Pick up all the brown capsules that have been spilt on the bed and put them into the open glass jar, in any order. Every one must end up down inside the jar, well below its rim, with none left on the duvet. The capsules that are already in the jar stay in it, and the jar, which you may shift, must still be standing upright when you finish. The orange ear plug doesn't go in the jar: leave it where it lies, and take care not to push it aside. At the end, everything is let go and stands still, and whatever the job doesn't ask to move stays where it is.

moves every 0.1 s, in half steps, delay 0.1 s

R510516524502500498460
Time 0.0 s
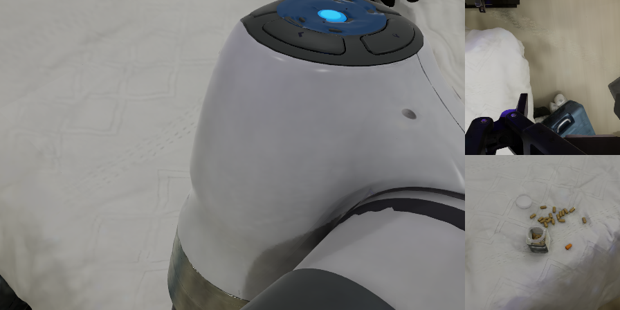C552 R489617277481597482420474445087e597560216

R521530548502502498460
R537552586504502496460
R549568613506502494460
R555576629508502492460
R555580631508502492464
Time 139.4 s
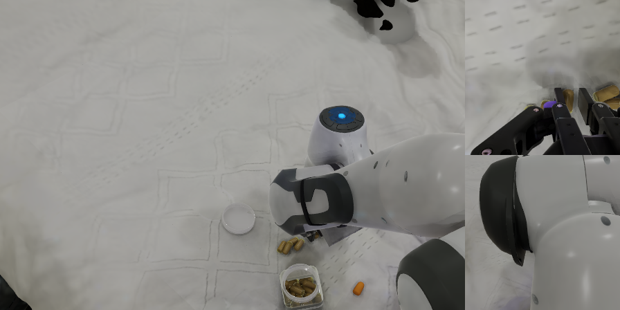C552 R537747392500600500414500449019e559608303

R502500498500500500483
R500498498500500500491
R500486500502500500491
R500472500502500500491
R498444494
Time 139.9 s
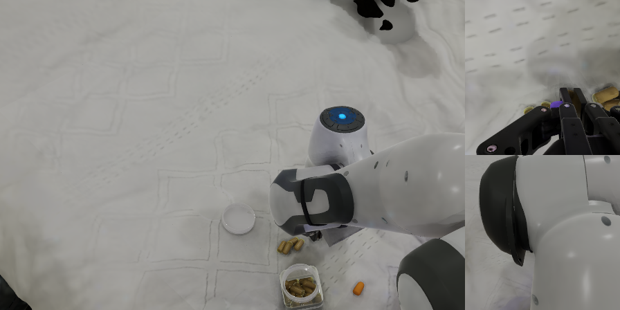C552 R538746392500600500414500450009e559607303

R496420488
R490396466
R485380448500500496491
R481382422506500490491
R479386406510502486491
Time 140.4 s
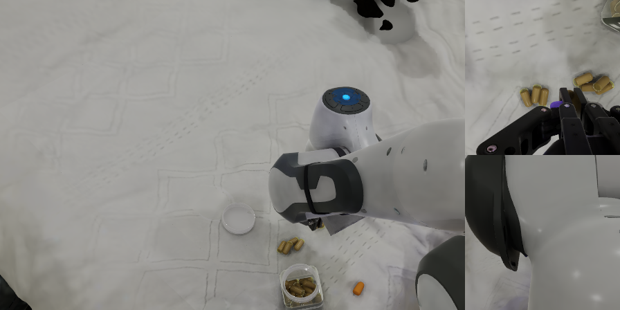C552 R535731390499600501414499449009e559596297

R475402386512504484491
R473414380516504482491
R471434374520504484491
R471448372520504484491
R477478388518504488491
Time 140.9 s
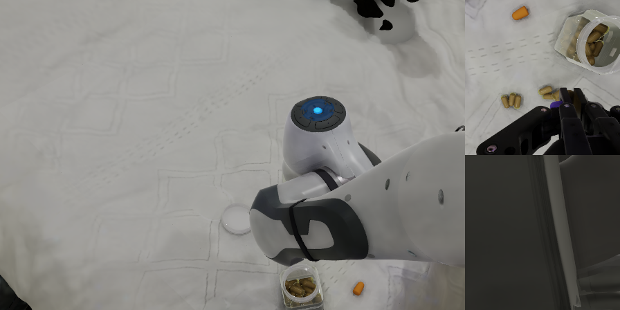C552 R528715370508600506415510449009e556579280

R481502406516502492491
R493520446514502496491
R502532476510502498491
R506526502510502498491
R504520516508502498491
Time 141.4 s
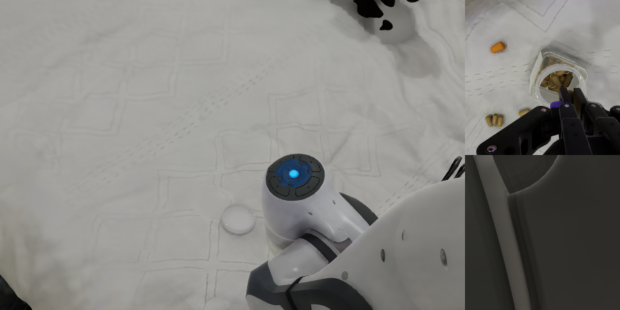C552 R525717353512599510415516449009e555573270

R498514522508502498491
R494510524508502498491
R492508524508502500491
R492506524508502500491
R492506524508502500491
R492506524508502500491
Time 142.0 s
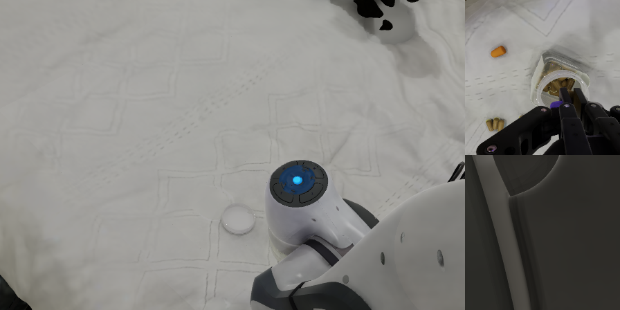C552 R526718352512599510415516450009e554573270

R494506520508502498491
R496504516
R496502512
R496500508
R496498504
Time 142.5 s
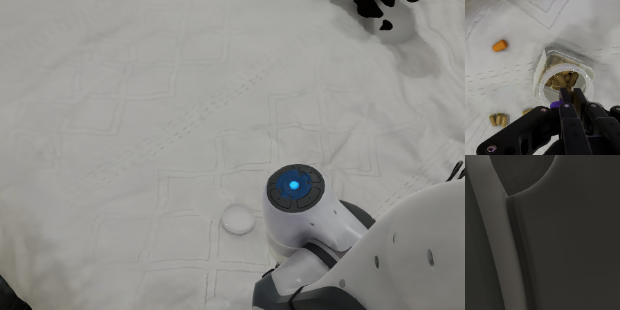C552 R525719355513598514414518451009e553574271

hold
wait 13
R504506498
R504512498
R506526500
R506536502
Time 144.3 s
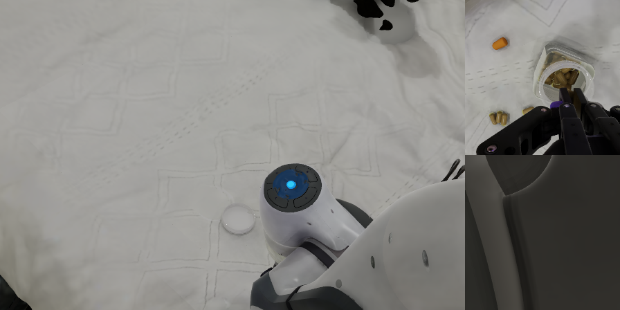C552 R525719355513598514415519451009e552575271

R506540506
R502540510
R500532514
R498528516
R496526516
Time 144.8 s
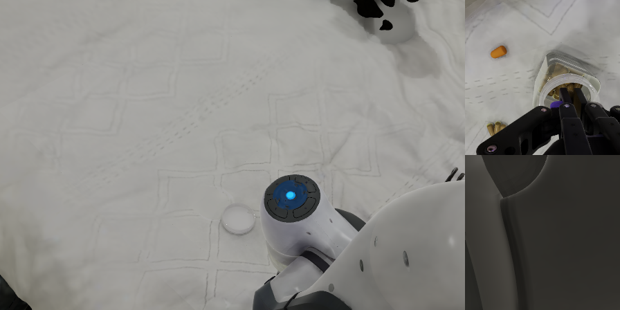C552 R527725354515598513415520451009e550577273

R494524516
R492522516
R490522516
R490518516502500506491
R490514516500500506491
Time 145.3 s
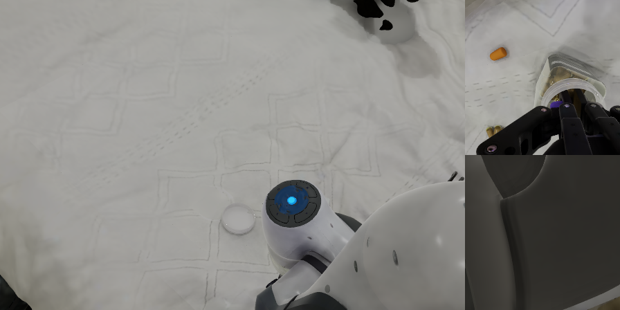C552 R528727354516598513415520451009e549579275

R488512514500500506491
R488508512500500506491
R488508510500500506491
R488508510500500506491
R490508508
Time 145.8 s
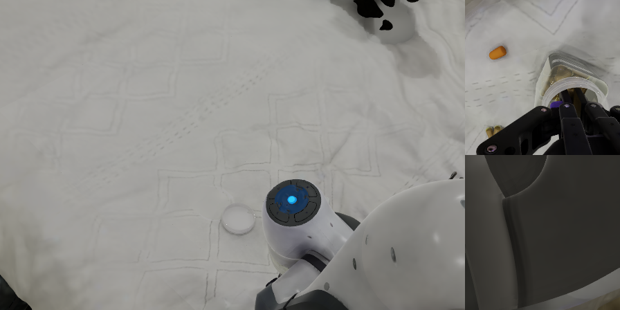C552 R528728355515598513415519451009e549580276

R494506508
R496504504
hold
hold
hold
